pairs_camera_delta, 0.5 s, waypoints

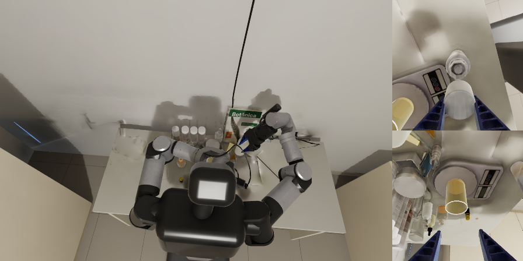R 256 98 1247, -43 53 73, 17 84 -51, 46. L 150 306 1172, 23 58 78, -35 80 -49, 34. Camera 1408, 1 -52 -86

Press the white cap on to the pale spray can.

R: position x=+1 y=-1 z=+1 rotation rx=+0.1 ry=+0.2 rz=+0.2 grip=-1 | L: position x=+17 y=+10 z=+7 rotation rx=+0.0 ry=+0.0 rz=+0.1 grip=-34
